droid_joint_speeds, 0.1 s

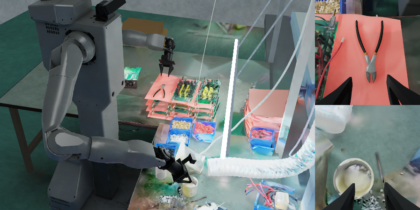R joints -33 -60 60 94 -63 -31 -1, 615 -283 128, 55 33 -76, 50 -86 -1, 38. L joints -50 44 40 -108 12 -11 90, 239 485 206, 7 -70 -71, -100 -9 -1, 45. Camera 881 -1455 1362, -28 78 -56, 94 34 0

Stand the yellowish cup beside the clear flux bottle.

[-0.01, 0.04, 0.00, -0.03, 0.01, 0.01, 0.01, 0.58, 0.00, 0.00, 0.00, 0.00, 0.00, 0.00, 0.00, 0.50]
